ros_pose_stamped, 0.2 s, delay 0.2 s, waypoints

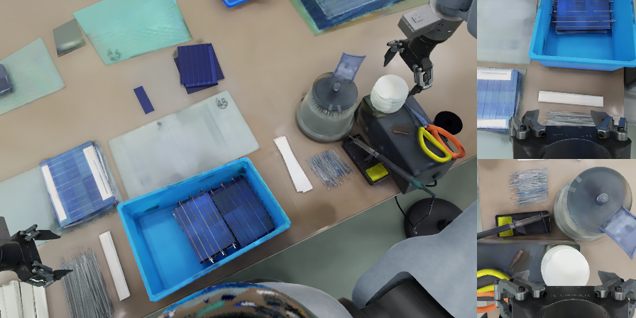R 419 -597 212, 0 0 -100, 100 0 0, 103. L 335 281 187, 4 -31 -95, -99 -12 -1, 80. Camera 91 -20 944, 36 -16 -92, -39 -92 0
right_pose: {position: {x: 0.4188, y: -0.5973, z: 0.2122}, orientation: {x: -0.707, y: -0.707, z: -0.001, w: 0.001}}
right_gripper: {position: 0.1025}
left_pose: {position: {x: 0.3346, y: 0.2810, z: 0.1867}, orientation: {x: 0.739, y: -0.655, z: 0.119, w: 0.101}}
left_gripper: {position: 0.0796}

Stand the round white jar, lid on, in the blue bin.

right_pose: {position: {x: 0.4223, y: -0.6059, z: 0.1934}, orientation: {x: -0.704, y: -0.709, z: -0.032, w: 0.033}}
right_gripper: {position: 0.1031}
left_pose: {position: {x: 0.3345, y: 0.2813, z: 0.1866}, orientation: {x: 0.740, y: -0.655, z: 0.118, w: 0.101}}
left_gripper: {position: 0.0800}
